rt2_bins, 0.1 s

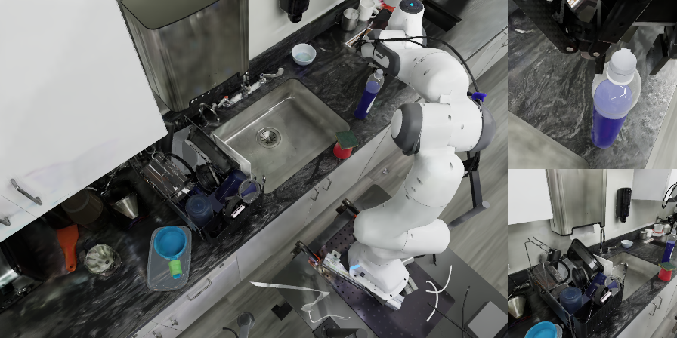R 442 -498 431, 7 -15 -99, -89 -46 1, 46. Camera 49 510 1491, 34 -31 -89, -67 -74 0

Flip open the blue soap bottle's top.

0 128 128 128 128 128 128 121
